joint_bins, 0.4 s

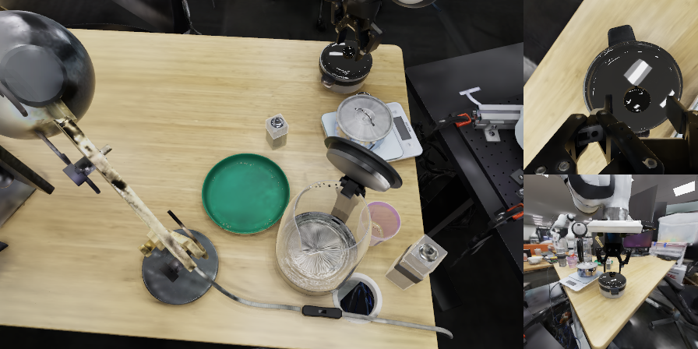R joints -9 8 -29 -137 7 142 -64, 394 -305 101, 0 0 -100, -32 95 0, 60. Camera 777 280 772, -13 -44 -89, -96 29 0

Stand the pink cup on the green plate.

134 110 138 112 122 134 175 254
